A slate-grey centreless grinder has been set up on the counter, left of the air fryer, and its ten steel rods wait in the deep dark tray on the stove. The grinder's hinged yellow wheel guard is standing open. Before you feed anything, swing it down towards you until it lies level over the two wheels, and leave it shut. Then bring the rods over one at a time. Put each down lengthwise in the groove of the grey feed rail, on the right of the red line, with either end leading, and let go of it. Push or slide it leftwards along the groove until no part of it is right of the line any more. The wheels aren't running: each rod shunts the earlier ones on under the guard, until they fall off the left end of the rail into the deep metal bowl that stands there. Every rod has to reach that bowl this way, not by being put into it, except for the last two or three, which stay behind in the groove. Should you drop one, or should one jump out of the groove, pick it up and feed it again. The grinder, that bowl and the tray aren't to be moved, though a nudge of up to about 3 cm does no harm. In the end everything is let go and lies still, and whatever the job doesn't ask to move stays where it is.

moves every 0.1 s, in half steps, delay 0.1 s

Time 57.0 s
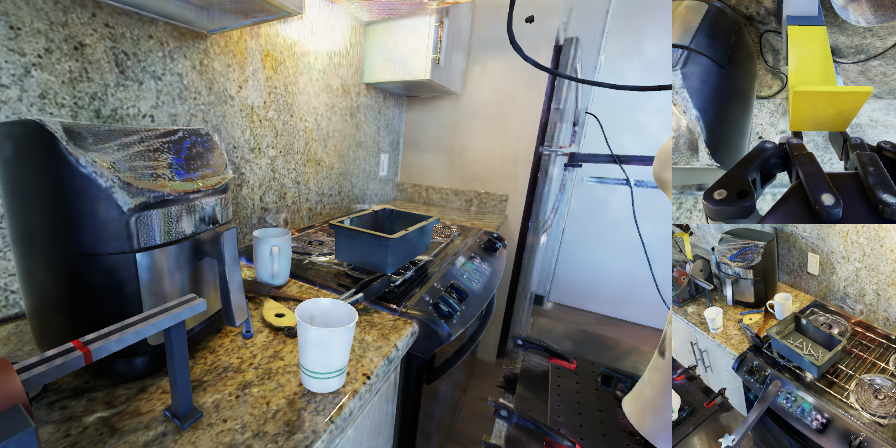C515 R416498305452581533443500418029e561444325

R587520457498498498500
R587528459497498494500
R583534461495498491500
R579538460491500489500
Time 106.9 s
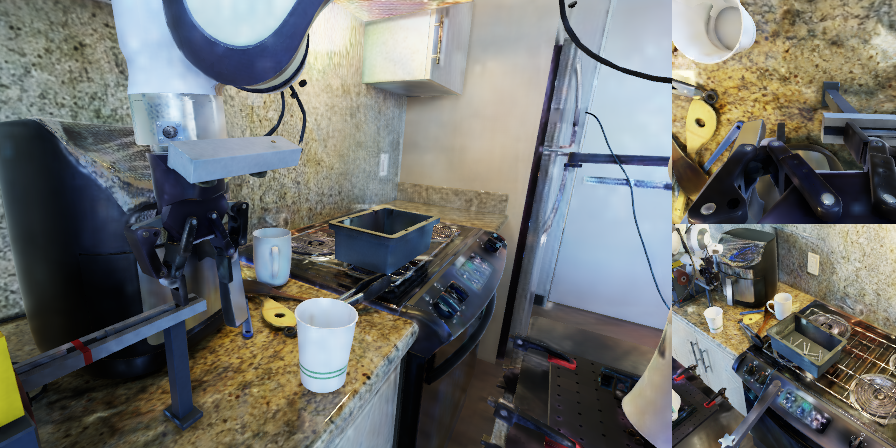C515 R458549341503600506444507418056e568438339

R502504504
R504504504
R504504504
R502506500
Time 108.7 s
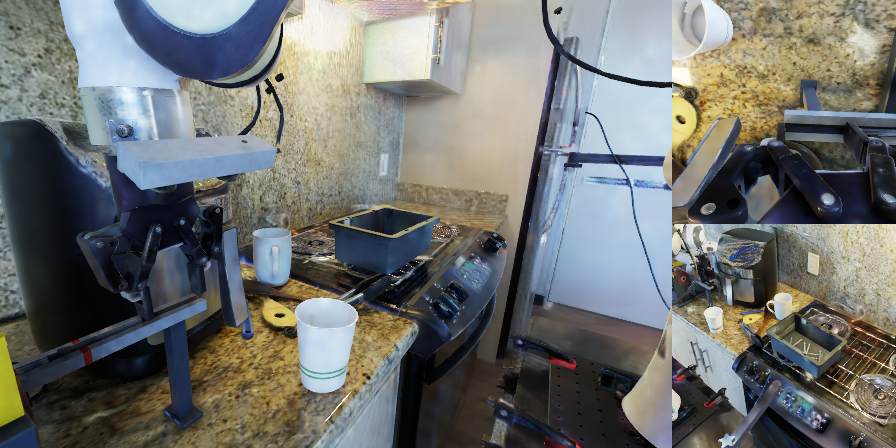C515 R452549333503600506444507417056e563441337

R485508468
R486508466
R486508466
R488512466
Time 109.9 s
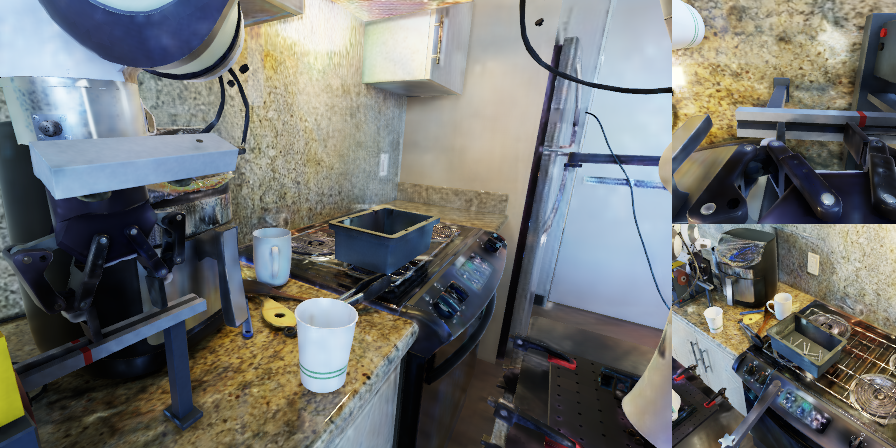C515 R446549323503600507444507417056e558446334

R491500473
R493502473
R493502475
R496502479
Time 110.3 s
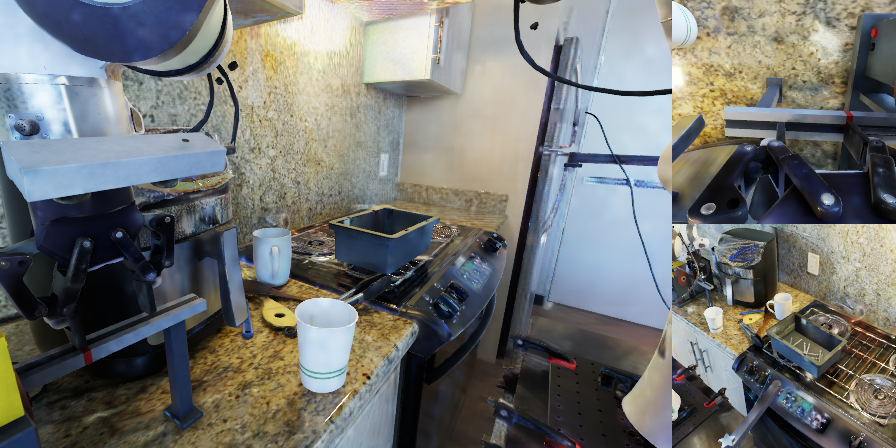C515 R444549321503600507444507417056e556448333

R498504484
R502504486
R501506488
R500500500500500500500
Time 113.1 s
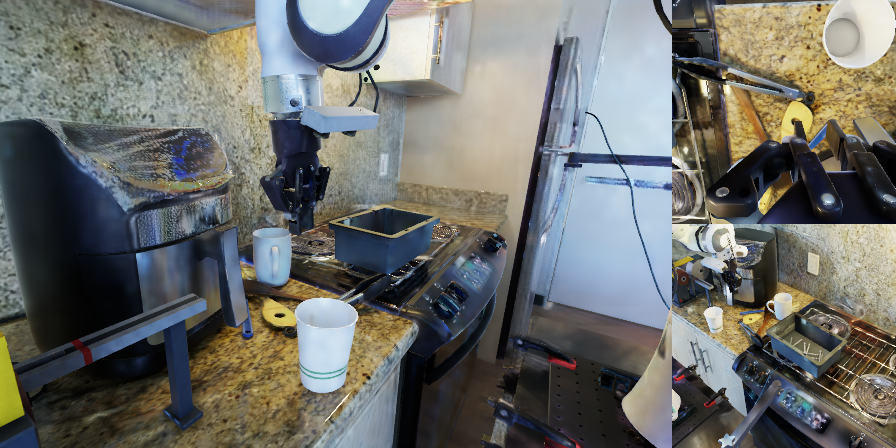C515 R489538384506600506440508420023e589428342

R583486646493498509500
R577486647493498509500
R572488649493498511500
R566488650493498511500
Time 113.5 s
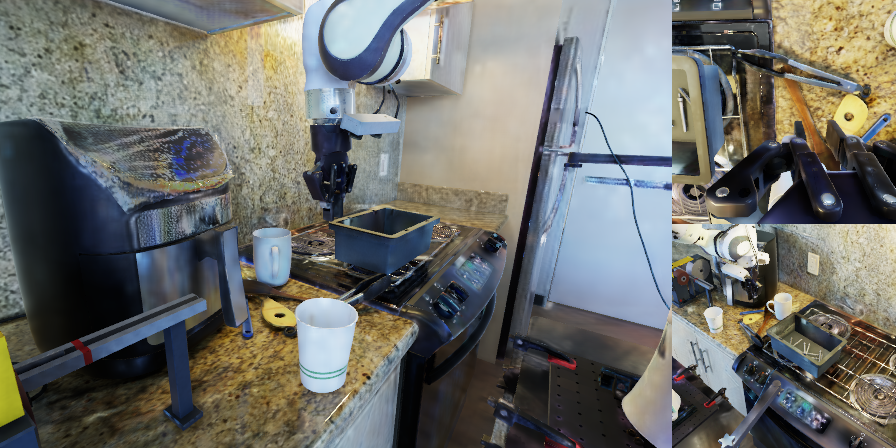C515 R501538408505600504440507421024e592428346

R560490653493500509500
R553492657493500509500
R551494660493498507500
R544494648493498507500
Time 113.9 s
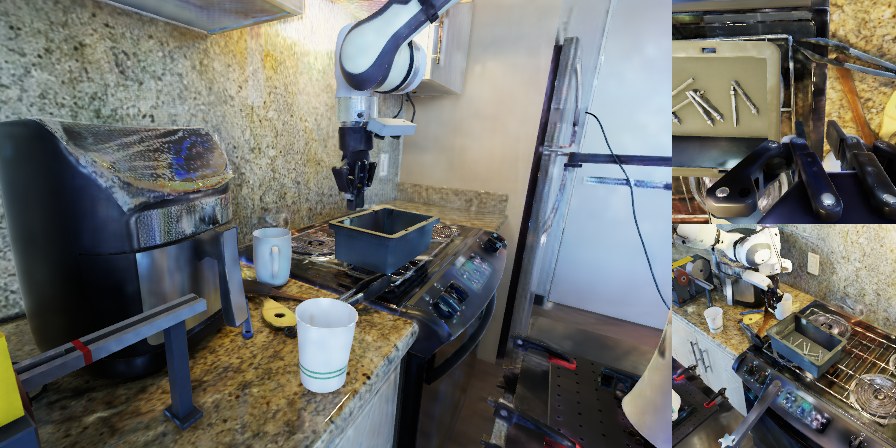C515 R513539433503600503438504422024e591430353

R541494637493498505500
R531490608493498505500
R521488587493496505500
R508486559493496505500
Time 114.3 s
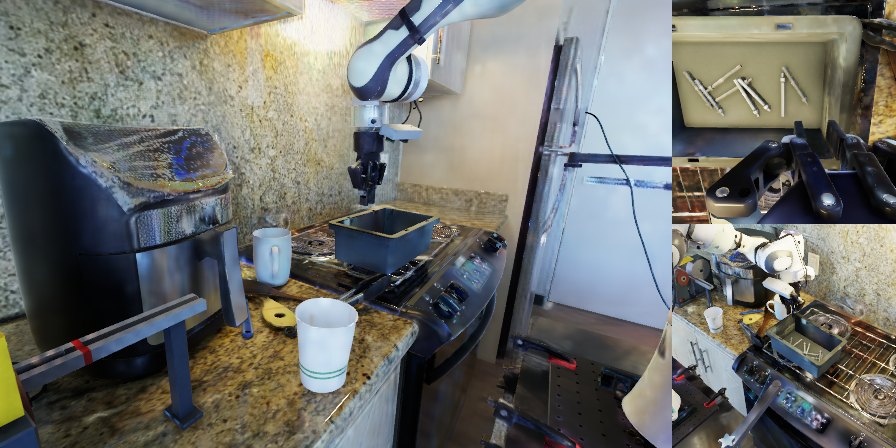C515 R520540452503600502437504422024e588434361

R502484538495496506500
R496482520495496506500
R495480508495496508500
R496478500495496508500
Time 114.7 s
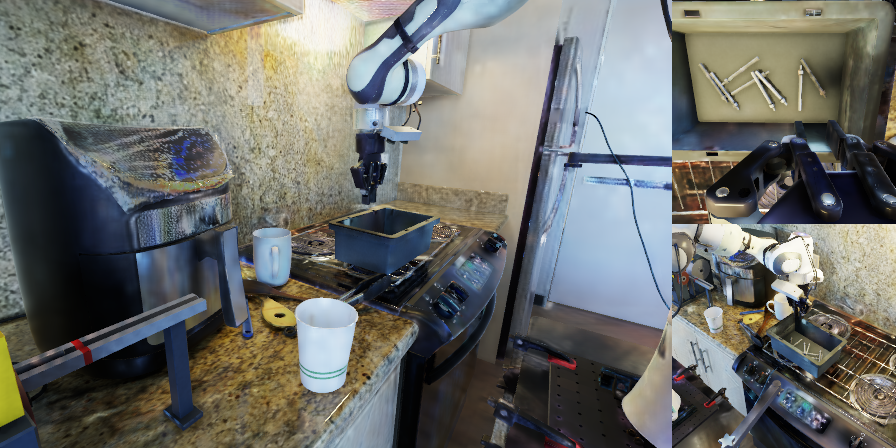C515 R521541457503600501438503422024e586436364

R498478498495496508500
R498480498495498506500
R498480496495498506500
R500482498
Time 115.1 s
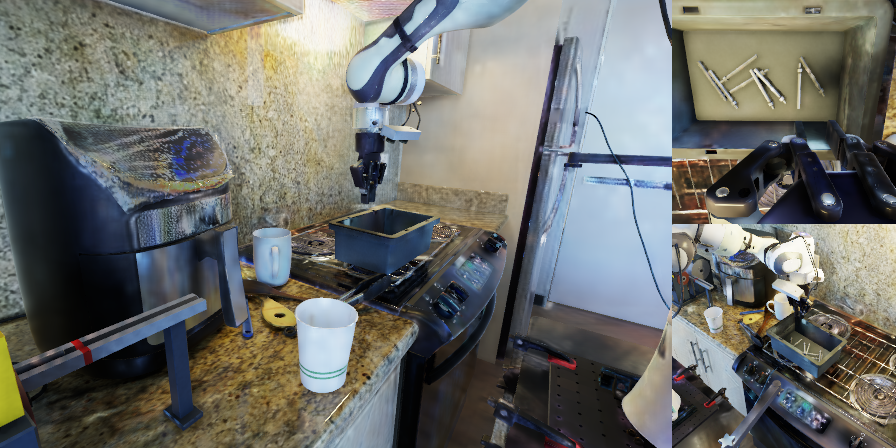C515 R521540457502600500438501422024e586436365

R500486496
R501492494
R501494492
R501496492
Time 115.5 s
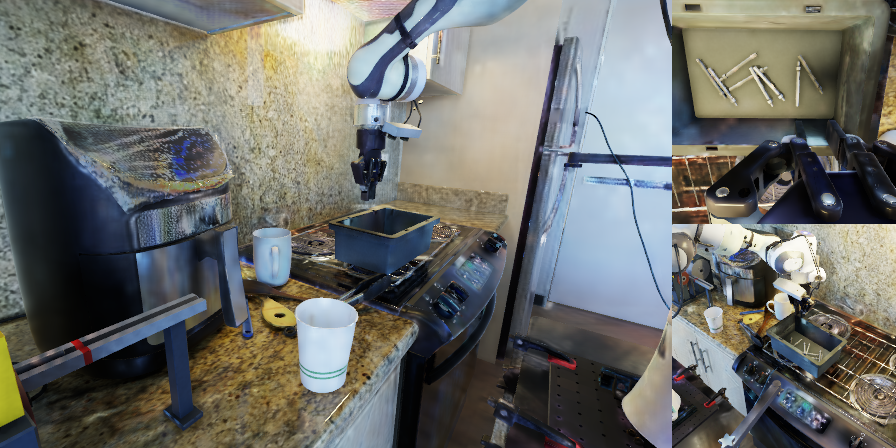C515 R520539457501600499438500421024e586436365

R501496494
R503498494
R504500496
R504502496
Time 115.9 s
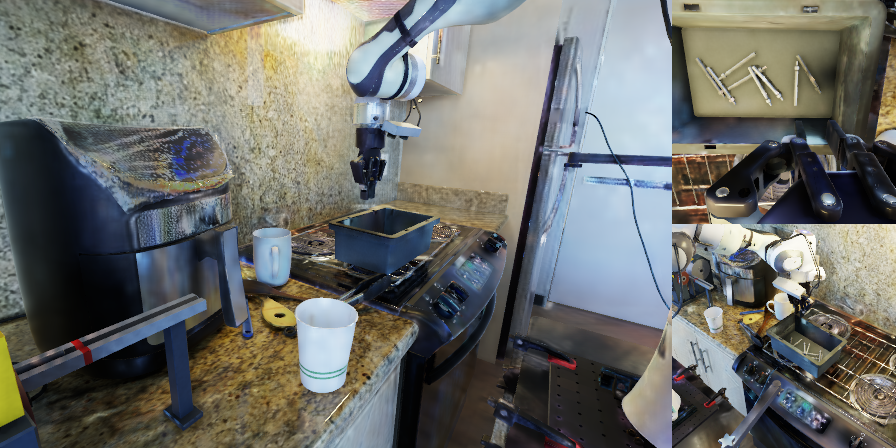C515 R520538457501600499439500421024e587436364

R504502496
R502502496
hold
hold
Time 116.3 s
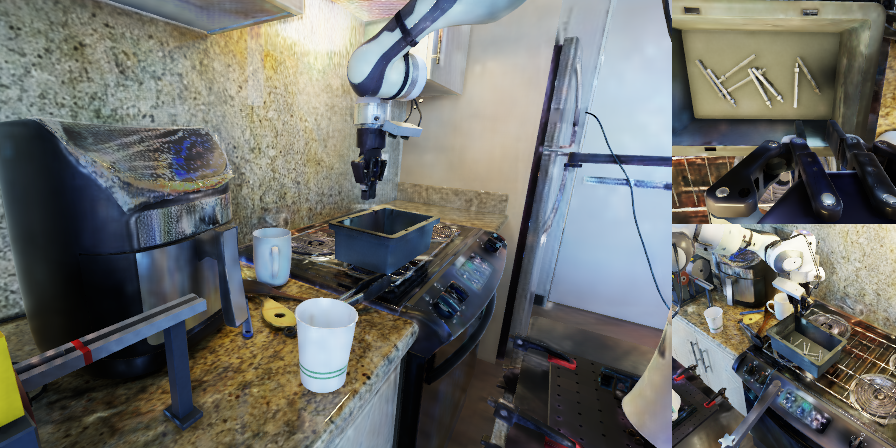C515 R521538456501600499439500421024e587435364

hold
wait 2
R504528502
R508558503502500500500
R512600503
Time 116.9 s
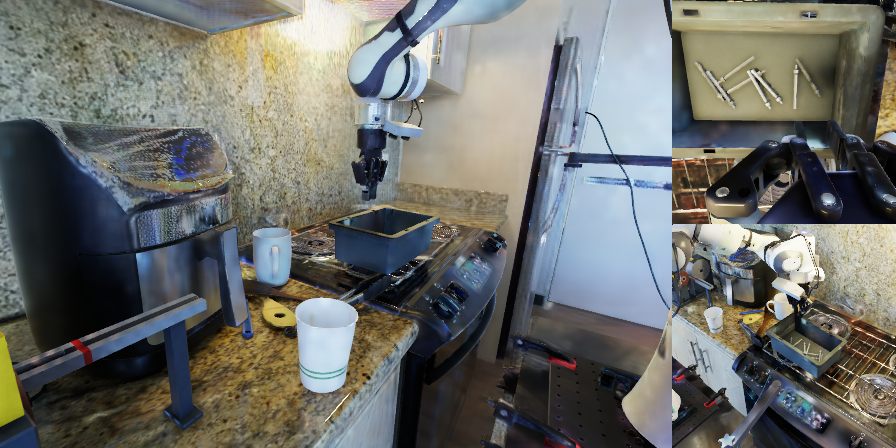C515 R521540456501600499439500421024e586436364

R513632505504498500500
R507646509
R501648510
R497626512
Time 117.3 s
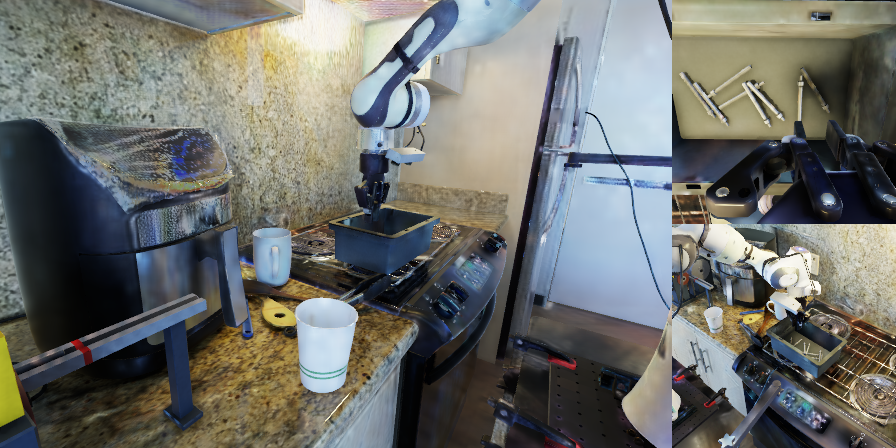C515 R524558455501600500438501421024e584438367

R493606513
R490576515
R488554515
R489540513
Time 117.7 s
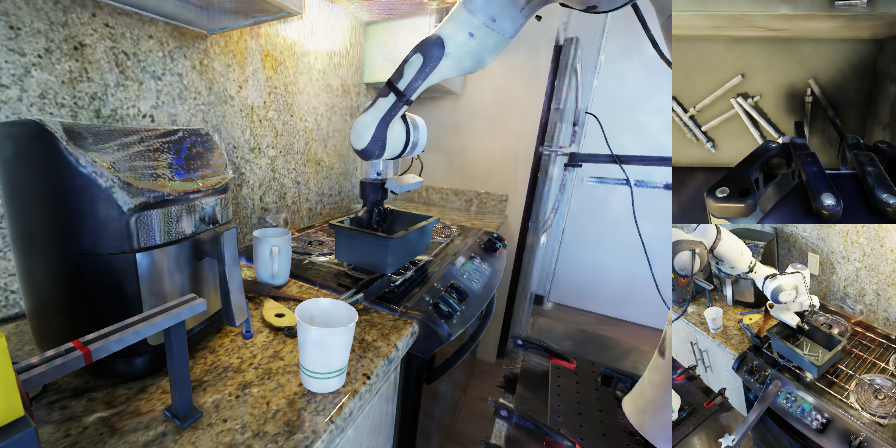C515 R524571455502600500438502421024e580442370

R489534513
R489534511
R489536511
R489532511
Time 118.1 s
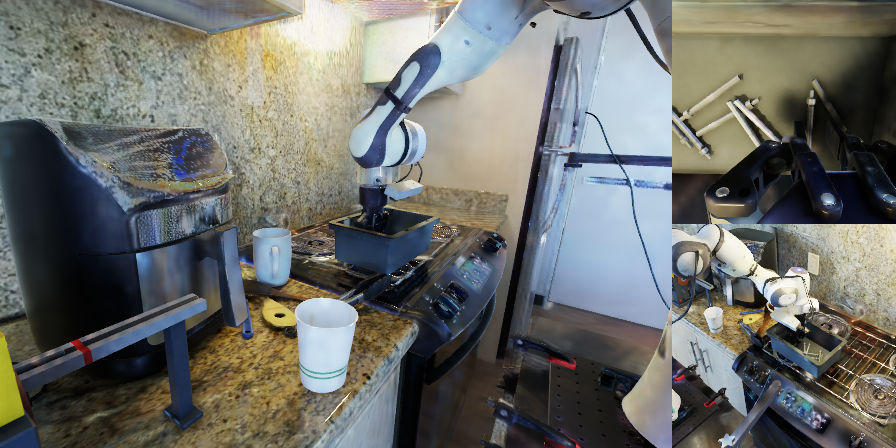C515 R524574455502600501438502421024e579444371

R489526511
R489520511
R487516511
R487514511
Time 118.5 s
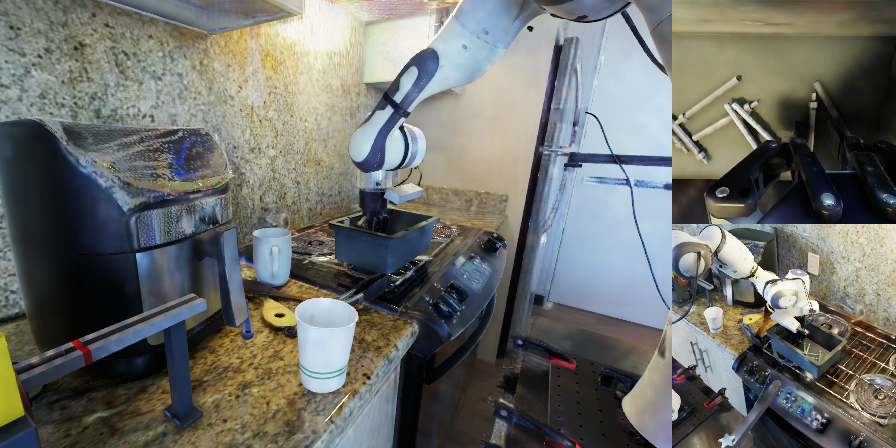C515 R524575455502600501438502421024e578444372

R489512509
R493510511
R495506510
R495506508
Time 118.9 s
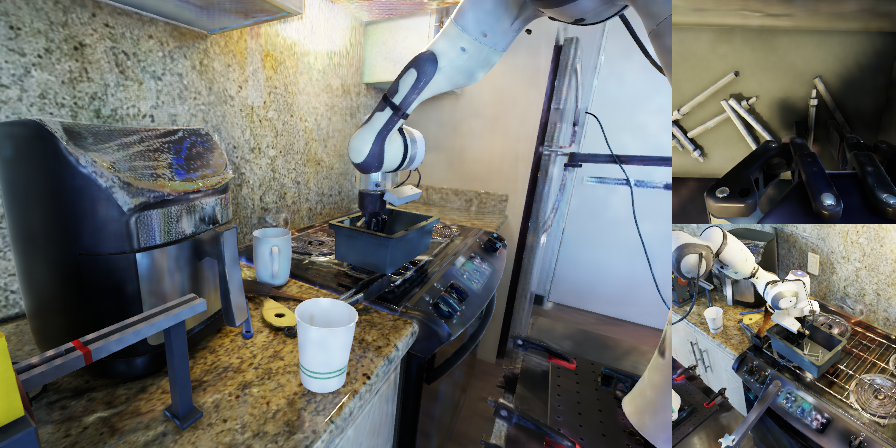C515 R523576456500600501439501421024e578445373

R498506504
R498506502
R500506502
R500506500
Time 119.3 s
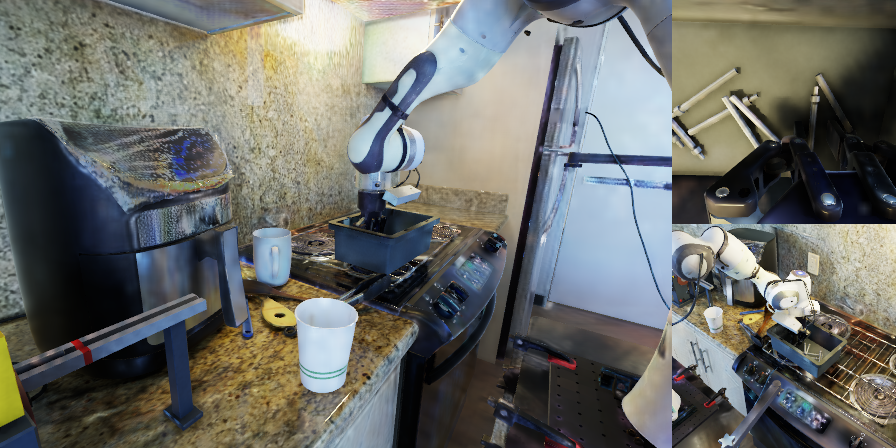C515 R523576456500600501439501421024e578445373

R500506500498500500477
R500506500498500500477
R502506502500500500479
R508506503500502498488
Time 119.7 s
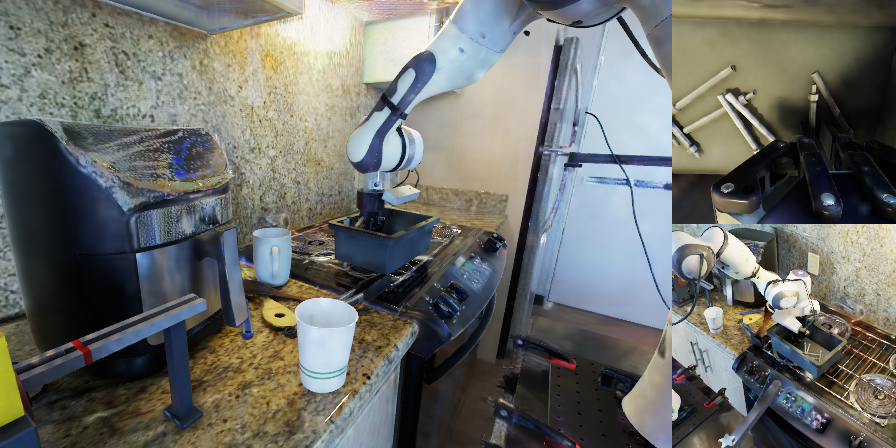C515 R522576456499600500439500420006e578445374

R510504501500502498495
R510504501500502498495
R510504501500502498495
R510504501
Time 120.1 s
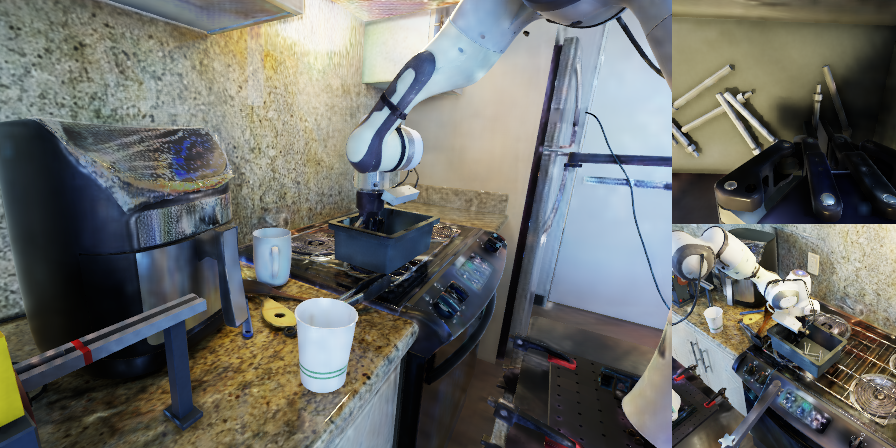C515 R522576456499600500439500420006e578445374

R510504501
R510504501
R510504501
R510484503
R512466503
R510424501
R509384495
R504338478
R504304462498504496495
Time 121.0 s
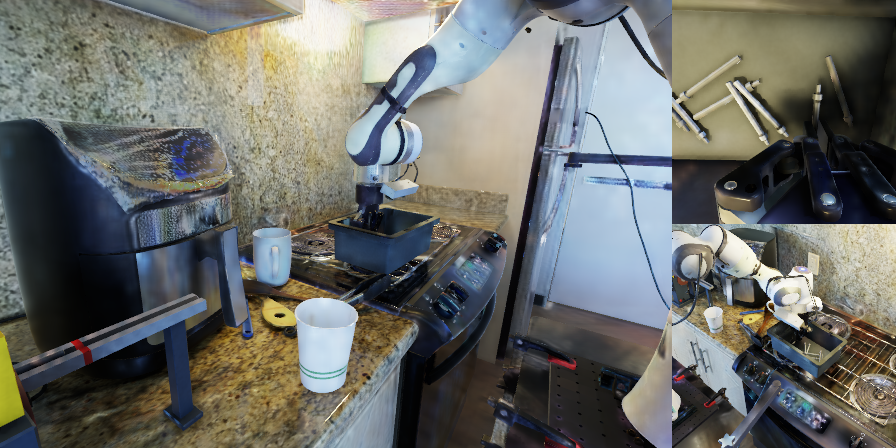C515 R520568458498600500439499421006e580443371

R491316417500518496495
R477342375501534494495
R466392333501548494495
R462436309499556492495
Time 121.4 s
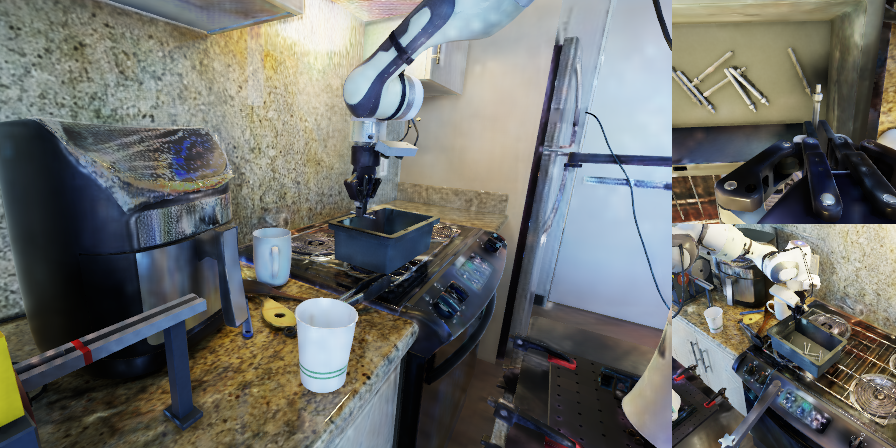C515 R513544448497600500430498428006e585435362

R466462299499560492495
R469472302501564492495
R473472306501564494495
R472470312503566494495
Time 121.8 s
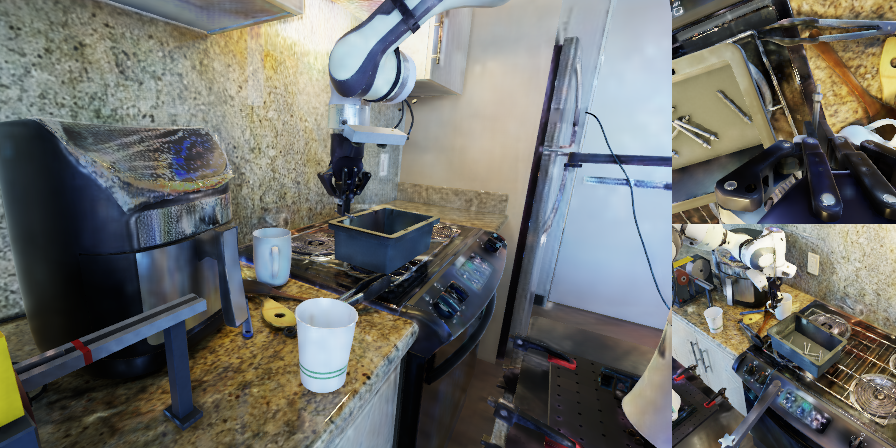C515 R501542421499600498412498452006e588431352

R474468316504566496495
R473468320504566496495
R471468322506566497495
R471470326506566497495
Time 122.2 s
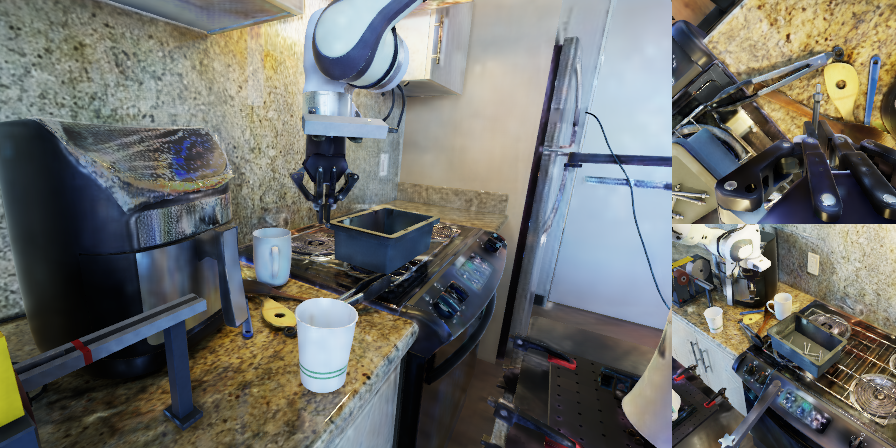C515 R491539394499600497402499481006e590428344

R466474329506564497495
R462476335506564497495
R453482342506562497495
R442484349506562497495
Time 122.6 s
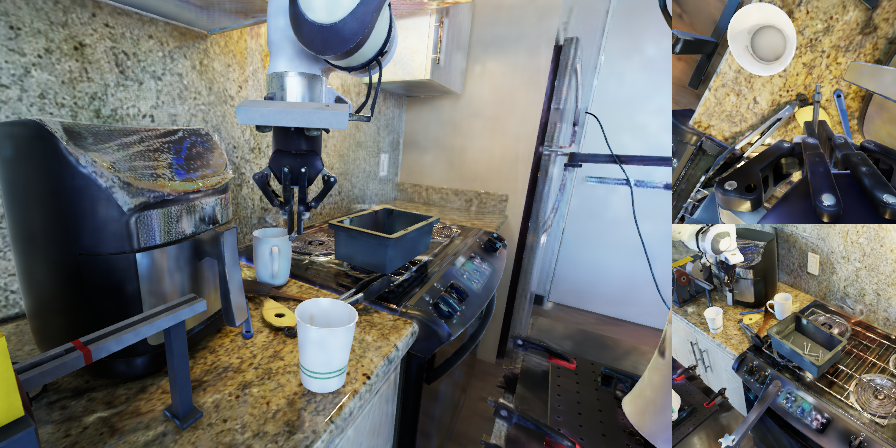C515 R481538367499600497401499512006e589428339

R425492359506558497495
R408502369505556494495
R394514380505552494495
R383522389505550492495
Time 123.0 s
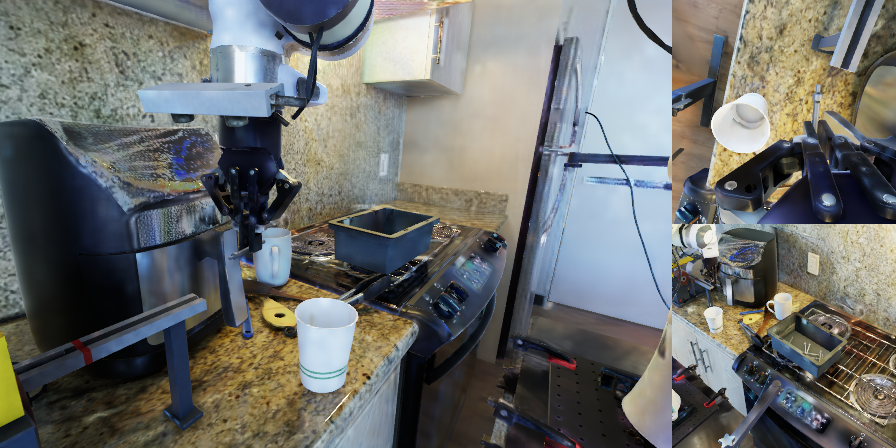C515 R467537344497600497407499538006e581431336

R393526408505542492495
R406524421507534493495
R435522447507524493495
R460516463507516493495
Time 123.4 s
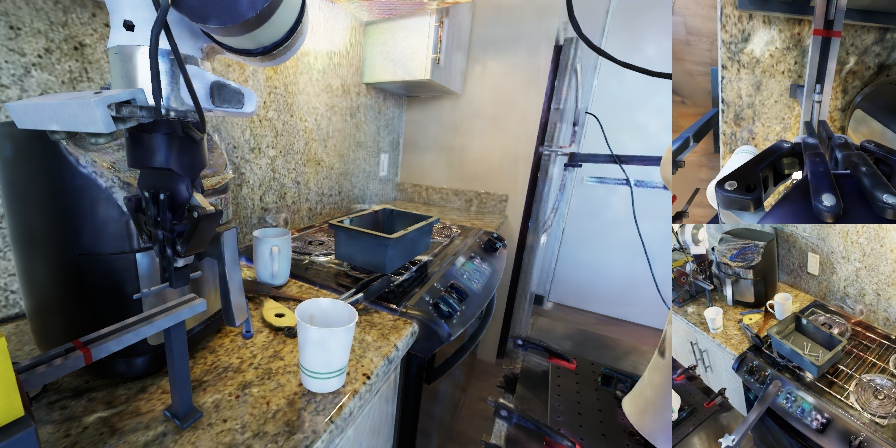C515 R451543330498600497415500552006e568438335

R480508478507510495495
R492504485509508495495
R499498490509506495495
R503498488509504495495
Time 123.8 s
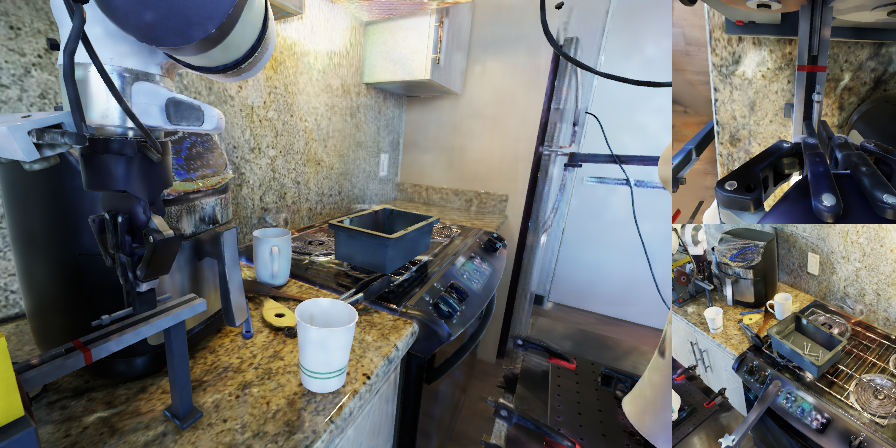C515 R447547327499600496416501555006e562442334

R509494493509504495495
R512490497508504497495
R514486500508504497495
R516484502508504497495
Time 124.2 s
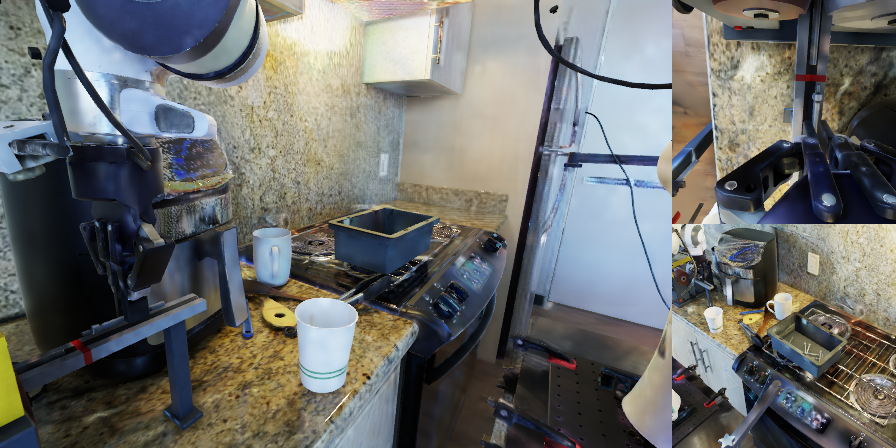C515 R446548325499600496416501555006e561443334

R516484502508504497495
R516484502508504497495
R516486500506504497495
R514486500
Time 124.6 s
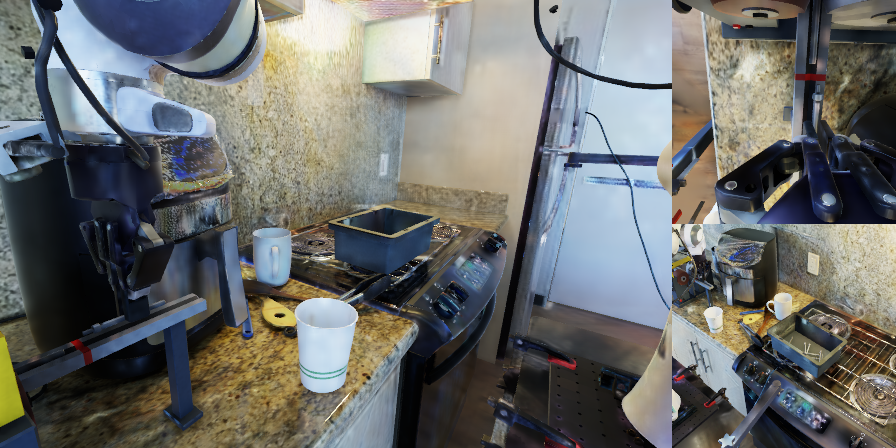C515 R446547325500600499417501556006e561443333

R512488503
R509490507
R507496507
R506500505
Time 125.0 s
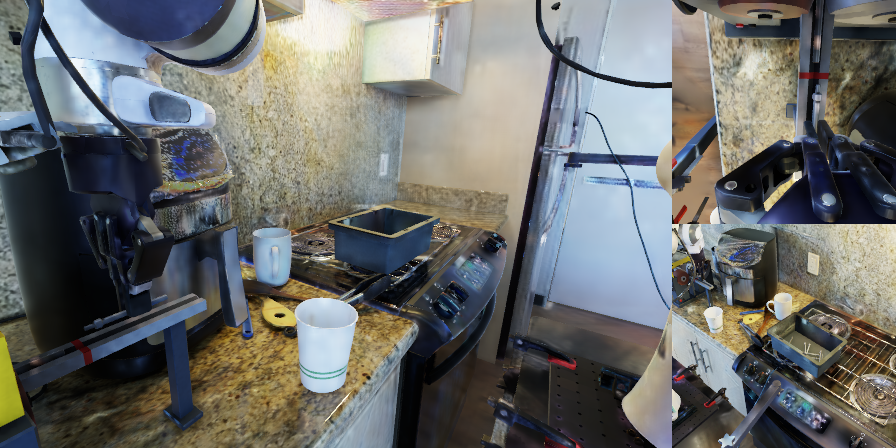C515 R447545326500600500417500556006e562442333

R506504501
R504506498
R504504498
hold
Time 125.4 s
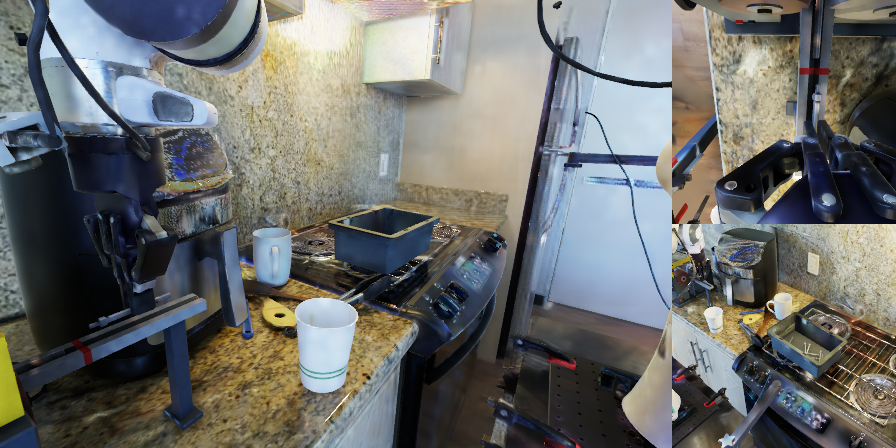C515 R448546326501600500418501557006e562442333

hold
hold
hold
R496500500
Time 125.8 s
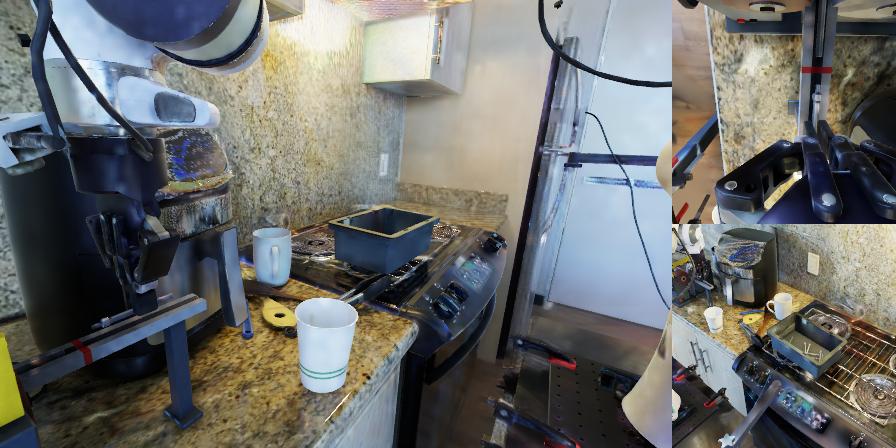C515 R448546326501600500418501557005e562442333

R496502498
R496502498
R496502498
hold
hold
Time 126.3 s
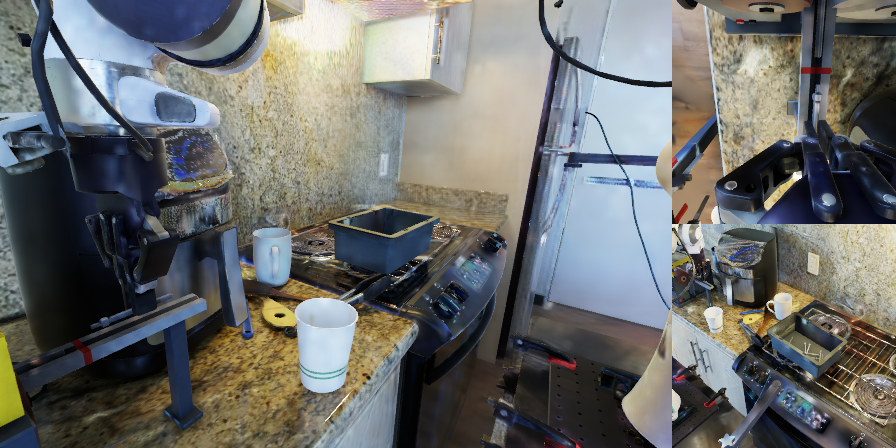C515 R448546326500600500418500557005e562442333

R498510500
R498520500
R498518500498500500514
R498516500500500500512
R496510500500500500512
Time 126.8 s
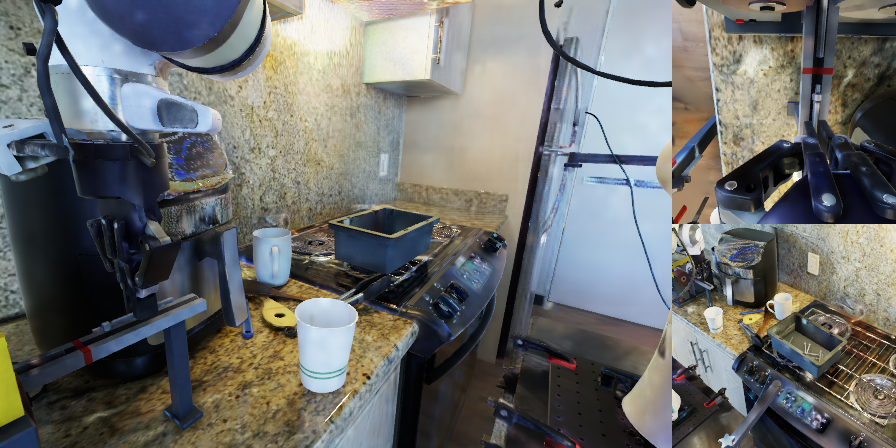C515 R448547326500600500417500556014e562442333

R494508499
R494506499
R494506499
R494506499
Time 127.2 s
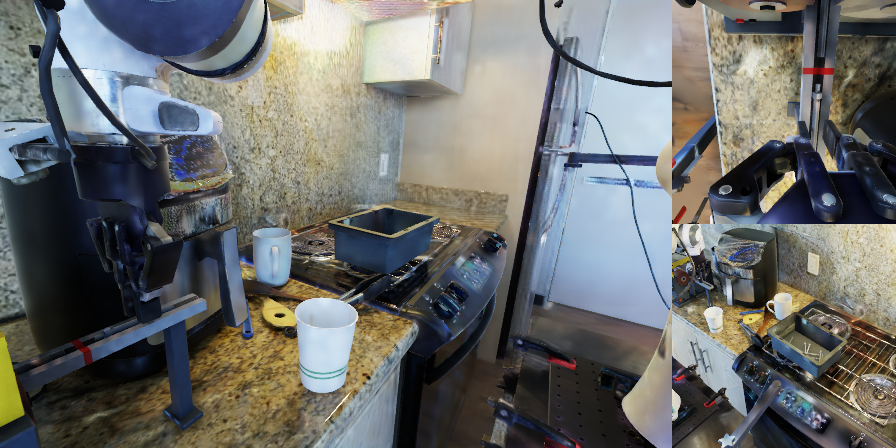C515 R448547326500600500417500556017e562442333

R494506499
R494506499
R496504500
R496500500
R496488502500500500538
